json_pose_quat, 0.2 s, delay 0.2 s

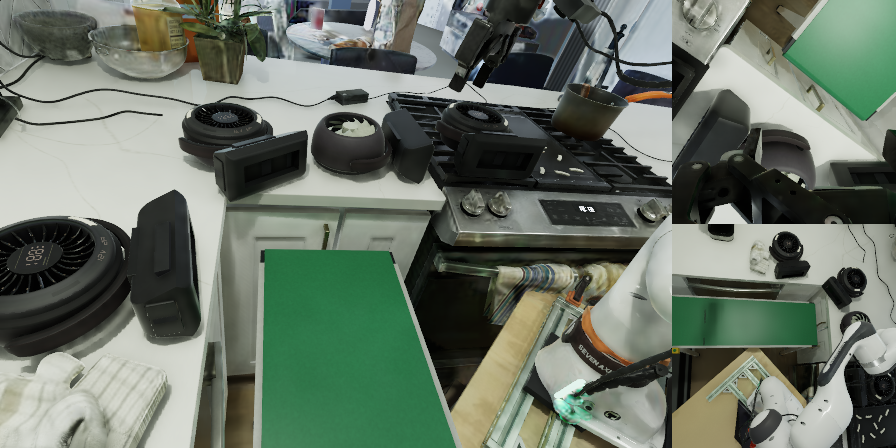R 409 -2 298, 12 8 -99, 3 100 8, 89. Camera 180 637 486, 44 -64 -63, -74 -66 15
{"arm": {"position": [0.409, -0.002, 0.298], "rotation": [0.058, 0.016, 0.997, 0.041], "gripper": 0.089}}

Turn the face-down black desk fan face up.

{"arm": {"position": [0.420, -0.018, 0.255], "rotation": [0.141, 0.109, 0.983, -0.039]}}
